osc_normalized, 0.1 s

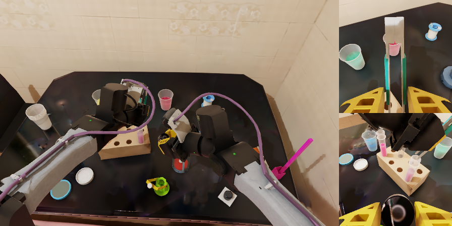R 283 4 257, 41 78 -48, 88 -47 0, 30. L 419 98 238, 80 -29 -52, -34 -94 0, 19. Camera -61 -31 788, 64 4 -77, 7 -100 0

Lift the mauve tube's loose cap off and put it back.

[0.000, 0.000, 0.000, 0.000, 0.000, 0.000, 1.00, 0.001, 0.007, 0.001, 0.001, 0.014, 0.001, 0.58]
